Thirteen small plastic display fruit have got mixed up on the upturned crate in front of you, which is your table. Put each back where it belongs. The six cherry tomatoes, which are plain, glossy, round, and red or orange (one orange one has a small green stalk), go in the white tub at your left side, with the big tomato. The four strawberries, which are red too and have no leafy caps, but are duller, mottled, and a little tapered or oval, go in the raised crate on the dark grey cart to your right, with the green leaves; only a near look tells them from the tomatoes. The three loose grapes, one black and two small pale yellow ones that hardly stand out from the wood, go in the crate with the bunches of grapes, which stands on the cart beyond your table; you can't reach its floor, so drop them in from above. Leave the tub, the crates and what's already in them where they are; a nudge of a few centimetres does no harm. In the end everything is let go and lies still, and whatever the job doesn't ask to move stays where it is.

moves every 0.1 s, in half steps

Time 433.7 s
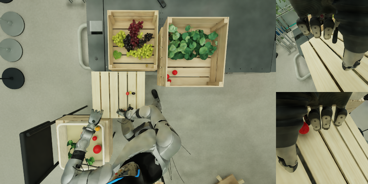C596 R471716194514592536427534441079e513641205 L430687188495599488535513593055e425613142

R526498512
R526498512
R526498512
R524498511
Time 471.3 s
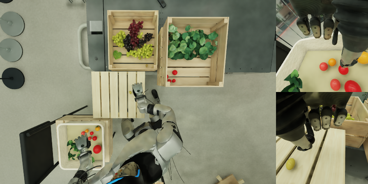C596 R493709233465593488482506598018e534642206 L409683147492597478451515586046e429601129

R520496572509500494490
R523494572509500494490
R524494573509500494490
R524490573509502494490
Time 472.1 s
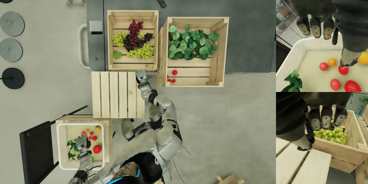C596 R500705258473596498479497598018e533637216 L409683147492597478451515586046e429601129

R528478575510504495490
R531474574509504497490
R532472576509504497490
R530470572509504497490
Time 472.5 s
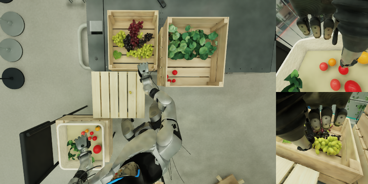C596 R504702269476597503479492597018e531634220 L409683147492597478451515586046e429601129

R526472562508506498490
R524476551506506499490
R522478543506506499490
R518478538506506499490
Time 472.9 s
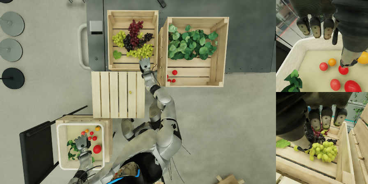C596 R507699275477597505479490597018e530633222 L409683147492597478451515586046e429601129

R516478534504506500490
R514480530504504500490
R512482529504504500490
R512482529504504500490
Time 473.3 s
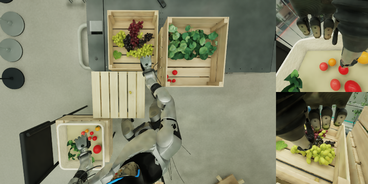C596 R509697279478597507480489597018e530632223 L409683147492597478451515586046e429601129

R512482529506506502490
R508484522503504502490
R509484520504504500490
R504484519
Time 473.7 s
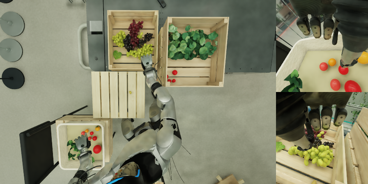C596 R510697281478597508480488597018e529631224 L409683147492597478451515586046e429601129

R504486517503504502520
R506488516503504502520
R505490515503504502513
R507488514
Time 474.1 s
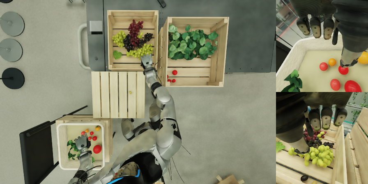C596 R510696281478597508480488597031e529631224 L409683147492597478451515586046e429601129

R505488515
R501490510
R501496506
R502498504
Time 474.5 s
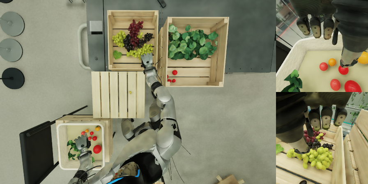C596 R510695282478597509481486597031e529631224 L409683147492597478451515586046e429601129

R502498504
hold
hold
hold
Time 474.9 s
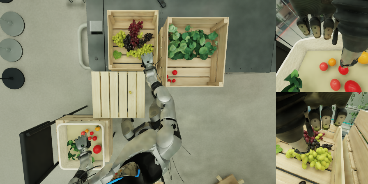C596 R511695283478597510482486597031e529631224 L409683147492597478451515586046e429601129

hold
R482510479499484494500
R465518458498468492500
R455524440497456486500
R456522439498454484500
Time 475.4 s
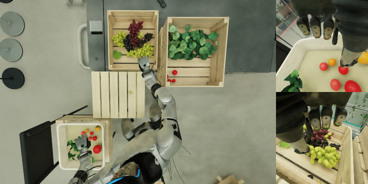C596 R504698276480598505464488593031e531631223 L409683147492597478451515586046e429601129

R457520434500456486500
R460518434500458486500
R462516430500458486500
R463516431499458487500
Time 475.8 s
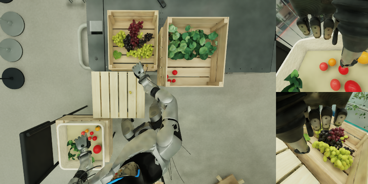C596 R497700265487599500441492580031e533632222 L409683147492597478451515586046e429601129

R466516428499460487500
R467516426499460487500
R468516424499460487500
R468516424499460487500
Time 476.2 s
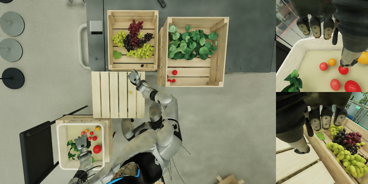C596 R491702254493600497425497566031e534633221 L409683147492597478451515586046e429601129

R467514422499460487500
R467510422499460490500
R467508422499460490500
R467508422499462490500
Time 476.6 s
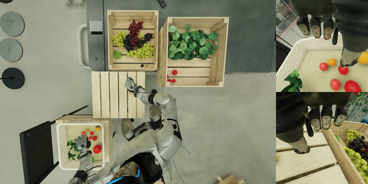C596 R485704240502600495410504544031e532634221 L409683147492597478451515586046e429601129

R471508427501464491500
R477506435500468493500
R483504446500474493500
R488502464500484496500
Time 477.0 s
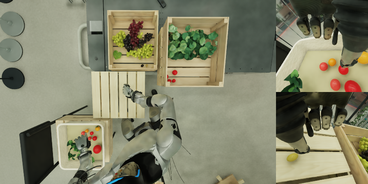C596 R481705230507600496404508528031e530634220 L409683147492597478451515586046e429601129

R490502467499486497500
R491500470499486497500
R489500469499486497500
R490500472498488499500
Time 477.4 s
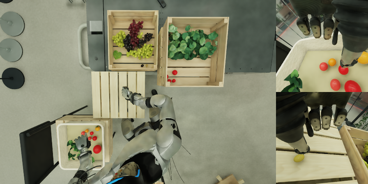C596 R480705226510600497403510522031e529634220 L409683147492597478451515586046e429601129

R491500473498490499500
R491500473498490499500
R490500472498488499500
R492500476500490500500
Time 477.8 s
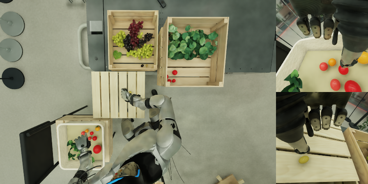C596 R479706223511599498402511517031e528635220 L409683147492597478451515586046e429601129

R493500481500492500500
R494500487
R497500491
R498500492
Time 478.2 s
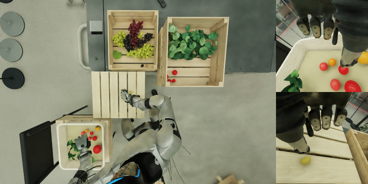C596 R479706222511599498402511515031e527635220 L409683147492597478451515586046e429601129

R498500492
R498500492
R500500493
R499500494
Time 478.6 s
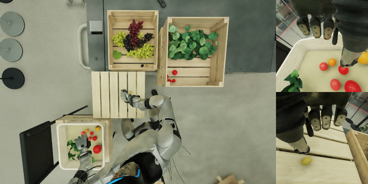C596 R478705222511599498402511514031e527635220 L409683147492597478451515586046e429601129

R499500497
hold
hold
R512516508
R525534516
